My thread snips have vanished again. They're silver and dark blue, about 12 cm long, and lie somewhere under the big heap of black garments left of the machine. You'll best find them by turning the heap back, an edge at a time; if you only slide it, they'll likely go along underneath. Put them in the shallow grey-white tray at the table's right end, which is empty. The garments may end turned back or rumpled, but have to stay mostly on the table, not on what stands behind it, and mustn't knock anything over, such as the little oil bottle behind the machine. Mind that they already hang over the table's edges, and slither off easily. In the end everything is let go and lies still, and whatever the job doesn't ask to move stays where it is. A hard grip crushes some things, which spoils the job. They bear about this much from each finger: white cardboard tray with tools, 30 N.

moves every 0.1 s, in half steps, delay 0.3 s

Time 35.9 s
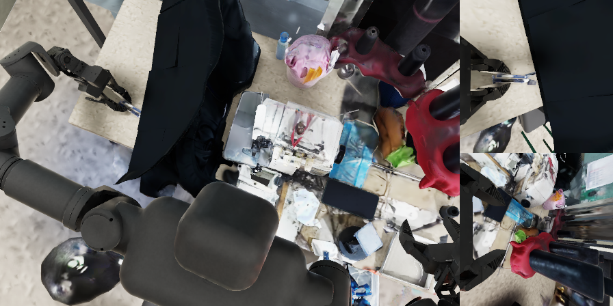C578 R617761265494557582600501507094e573766166 L420808348555579471452501412019e375722295

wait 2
R500500500500500500461 L485494505
R500500500500500500461 L468488511
R500500500500500500466 L444476518
R500500500500500500480 L433466522
R500500500500500500495 L439440507499488503490
L450418493501478502490
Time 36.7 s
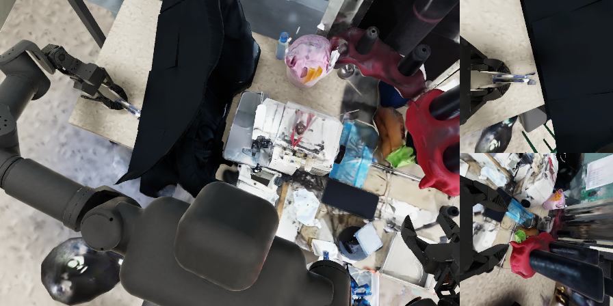C578 R617761265494557582600501507068e573766166 L416806349555578471452501412019e374722295

L472388478505466496490
L488374470506462495490
Re499490489 L504368458508462494490
Re499488489 L508374447507464496490
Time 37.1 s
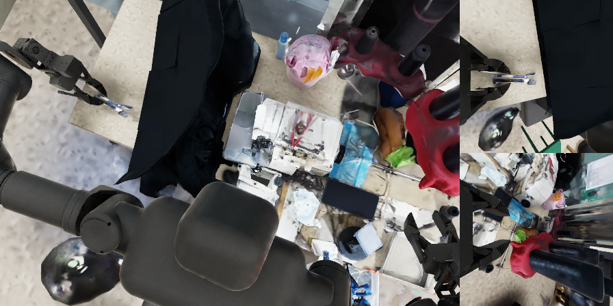C578 R617761265494557582600501507057e573766166 L404794348555580474461497408019e370725285

L519388430504478498490
L528398422502492499490e494482420
L541410415e495470427
L542422413
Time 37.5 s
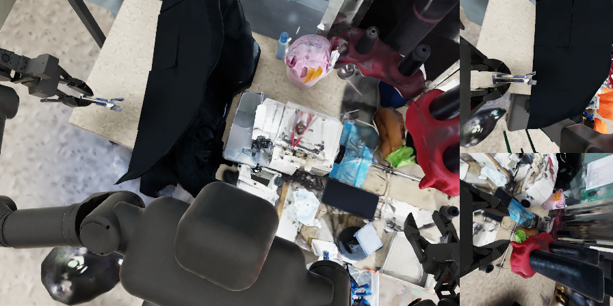C578 R617761265494557582600501507057e573765165 L404770339561579490485499401019e365734260

L557430412501498502490
L571436417e506480439
R477500502496488497500 L587454424503506501490e502470459
R454500502494478496500 L595470431502512504490
